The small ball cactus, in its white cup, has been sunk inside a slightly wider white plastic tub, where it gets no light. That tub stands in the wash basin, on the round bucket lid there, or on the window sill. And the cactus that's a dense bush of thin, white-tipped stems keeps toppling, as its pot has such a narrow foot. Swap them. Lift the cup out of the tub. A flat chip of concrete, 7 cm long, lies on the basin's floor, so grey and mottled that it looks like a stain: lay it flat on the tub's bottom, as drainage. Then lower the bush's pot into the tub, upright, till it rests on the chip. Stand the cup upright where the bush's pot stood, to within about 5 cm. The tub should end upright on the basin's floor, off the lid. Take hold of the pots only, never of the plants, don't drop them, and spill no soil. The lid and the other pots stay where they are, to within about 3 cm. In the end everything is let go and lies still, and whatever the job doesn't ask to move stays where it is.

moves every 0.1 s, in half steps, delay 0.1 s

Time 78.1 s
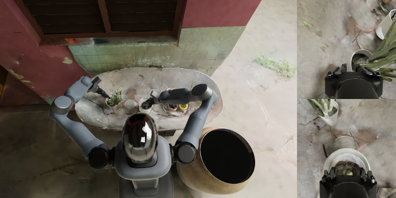C561 R492817413444581520535501594060e584691362 L412806425538592511562483424023e378694338

hold
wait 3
R500498500500500500540 L501498502502500499476
R500498500500500500540 L500498500500500500476
R500498500500500500532 L500500500500500500486
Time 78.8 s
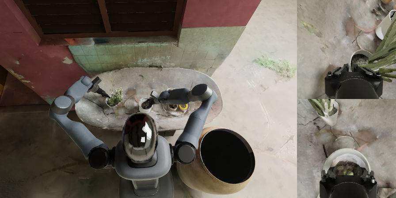C561 R492816414444580521535500594079e585690362 L412806426538592511562484423008e378693338

R500504496498500501523 L502498499500500500492
R502478492498500501521 L503476498500500500492
R505454493498500501521 L504454500500500500492e503464494
R504424495500500500519 L502424492e497446479
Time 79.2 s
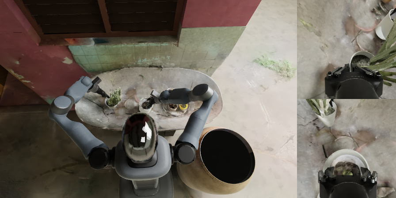C561 R493813412444581519535502594083e587687360 L412804424538592510562483424008e377691336

R506408506503500501519 L501408486
R503402505504500502518 L491422452
R503404505501500502518 L477444428
R502412503501500502518e531468466 L469466410
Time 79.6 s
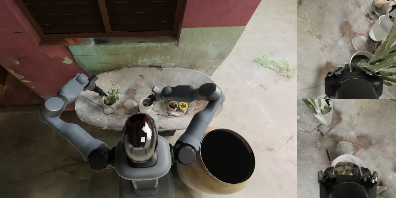C561 R495796412445581519535502593084e591679355 L408790415538592511563483424008e373682326

R501420506504500502518e530478469 L471470410e461470409
R499454503504500502518 L474470411e468472408
R494480506503500501518 L473468414
R496492505501500502518 L481470430
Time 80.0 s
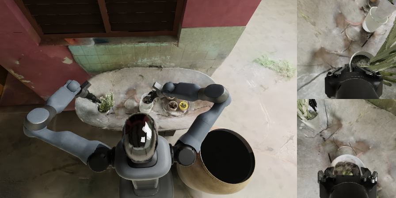C561 R496787412445581520536501593084e595675351 L400785396538592511563483424008e365678308

R497492506501500502518 L489470449
R498492508503500501518 L499476478e499484470
R498492508503500501518 L503488498e507480496
R499492505503500501518 L503492505
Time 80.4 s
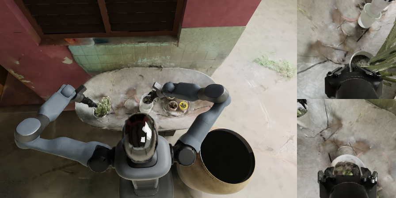C561 R496787412445581520535501593084e595675351 L399782389538592510562483424008e362678298

R498494504501500502518 L503494505
R499498503500500500518 L503492505
R500500500500500500518 L503492505
R500500500500500500518 L503494505
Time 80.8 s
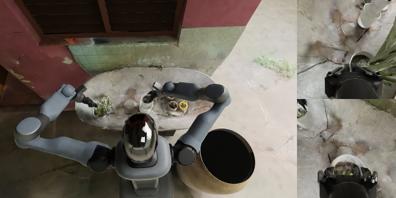C561 R496786413444581520535501593084e595674350 L399782389538592511562483424008e362677299

R499500498500500500518 L502496503
R499500498500500500518
R499500498500500500518
R500500500500500500518
R500500500500500500518
R500500500500500500518
R500500500500500500518
R502472499500500500518
R504444500500500500518
R483432503501500502518
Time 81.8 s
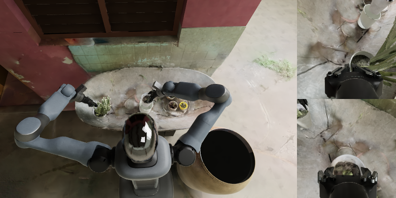C561 R496783412445581520535501594084e595673350 L399781390538592511562483423008e362677299

R462436501500500500518
R427462498499498498518
R403482503502498499518
R393506502502500499518
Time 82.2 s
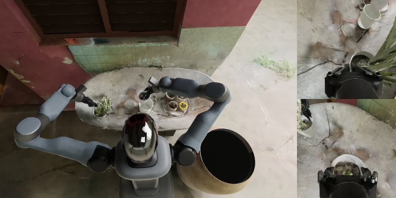C561 R482772412444581520535501594084e588669352 L399781390538592511562483423008e362677299

R395518503499500498518
R396528504499500498518
R398530508500500500518
R399534505500500500518
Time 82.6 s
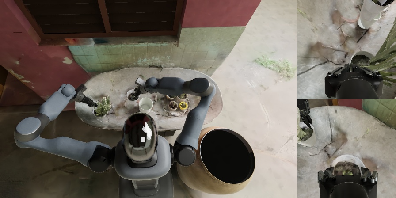C561 R463776413445581520535501594084e573671360 L399781390538592511562483423008e362677299

R398538508500500500518e410534536
R401544509500500500518
R405548511499500498518
R409556511499500498518
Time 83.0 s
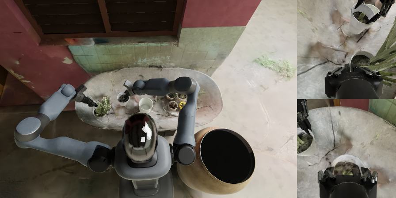C561 R443785413445582519535501594084e555678367 L399781390538592511562483423008e362677299

R414562510502502499518e431582524
R434576510500502500518e450594522
R450586506498502501518
R477570509500502500518
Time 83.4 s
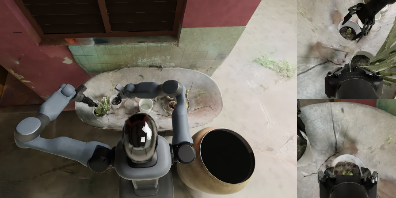C561 R426801414446582519535501594084e541694372 L399781390538592511562483423008e362677299

R490550506500502500518
R497524506500502500518
R499508503500500500518
R500498504500500500518
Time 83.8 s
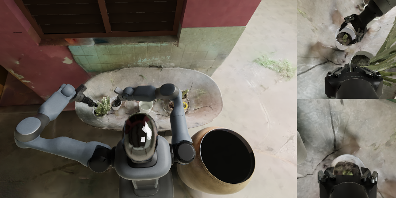C561 R424807414446582520535501594084e539702373 L399781390538592511562483423008e362677299

R502500503500500500518
R501500502500500500518
R501500502500500500518
R501500502500500500518
R501504502500500500518
R501508502500500500518
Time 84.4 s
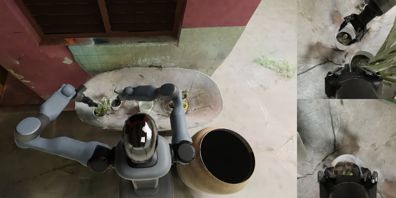C561 R424807415446582520535501594084e539703373 L399781390538592511562483423008e362677299

R500510500500500500518
R497508499500500500518
R497506499500500500518
R500508500500500500518
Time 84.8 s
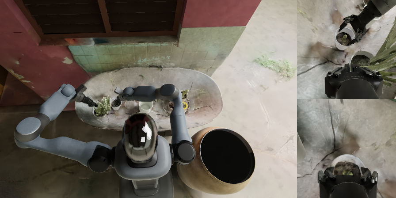C561 R424809415446582520535501594084e539705373 L399781390538592511562483423008e362677299

R500508500500500500518e507520500
R500508500500500500518e507522500
R498510501498502501518
R500500500500500500518
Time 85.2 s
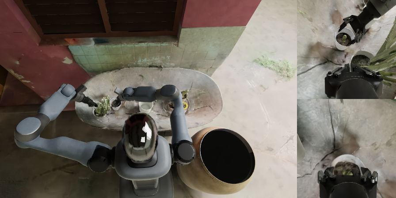C561 R424809415446582520535501594084e540707373 L399781390538592511562483423008e362677299

R500500500500500500518
R500502500500500500518
R500502500500500500518
R500502500500500500474
R500502500500500500474
